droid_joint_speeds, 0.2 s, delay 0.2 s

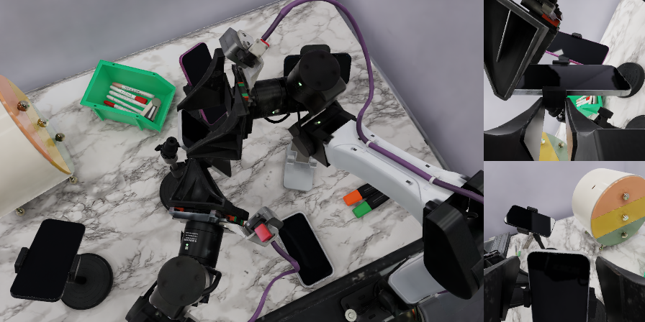R joints 13 97 66 45 -65 28, 381 -51 312, 19 97 11, 95 -16 -26, 90. L joints -58 89 51 39 -22 60, 324 -42 268, 81 -59 2, -28 -41 -87, 22. Camera 121 -16 853, 30 -15 -94, -41 -91 1

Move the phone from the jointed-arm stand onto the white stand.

[0.07, 0.01, -0.02, 0.07, 0.07, 0.02, 0.01, 0.00, 0.00, 0.00, 0.00, 0.00, 0.00, 1.00]
